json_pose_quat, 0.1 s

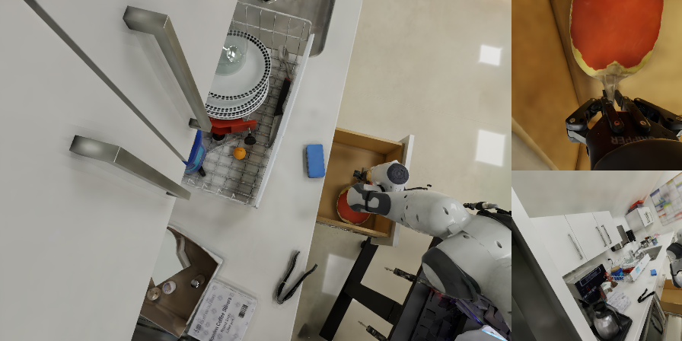R 390 -411 -319, 1 -12 -99, 99 16 -1, 25. Camera 688 9 938, 10 -18 -98, -87 -50 0
{"arm": {"position": [0.390, -0.411, -0.319], "rotation": [0.043, 0.647, 0.760, -0.041], "gripper": 0.025}}

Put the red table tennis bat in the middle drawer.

{"arm": {"position": [0.396, -0.422, -0.332], "rotation": [0.051, 0.640, 0.766, -0.045], "gripper": 0.001}}
